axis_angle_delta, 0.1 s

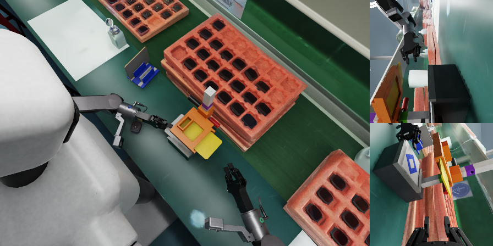R 316 -221 142, 39 91 -15, 37 -1 93, 25. L 273 45 71, 45 -89 0, -1 -1 -100, 21. Camera 142 -195 851, 23 26 -94, 75 -66 0

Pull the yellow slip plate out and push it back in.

right position: -3.8 4.2 2.4; rotation: 0.00 -1.00 0.03 18.7; gripper: 2.4
left position: -1.4 3.2 0.7; rotation: -0.30 0.89 0.34 4.3; gripper: 6.1
